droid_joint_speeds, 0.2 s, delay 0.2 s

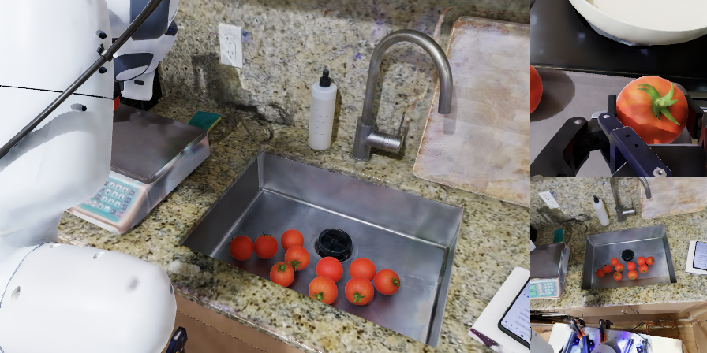R joints 22 32 23 -104 54 153 73, 514 545 284, -2 69 -73, 99 14 10, 60. Camera -92 -307 825, 66 41 -63, 53 -85 0

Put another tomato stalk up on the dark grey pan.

[0.00, 0.01, 0.00, 0.01, 0.00, 0.00, -0.01, 0.78]
